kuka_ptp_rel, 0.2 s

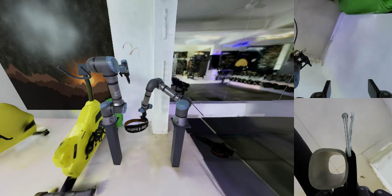R joints -34 -151 -98 -20 90 -2, 454 43 387, 1 -1 -100, 84 -54 1, 9. L joints -88 -76 -107 -62 89 -114, 494 263 1008, 42 0 -91, 82 43 38, 60. Camera -751 -82 1202, 94 5 -34, 5 -100 -2

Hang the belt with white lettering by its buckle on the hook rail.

R: PTP_REL {A1 -0.12, A2 1.64, A3 -0.40, A4 0.49, A5 0.16, A6 -0.11}
R: GRIP(0.3)
L: GRIP(59.9)
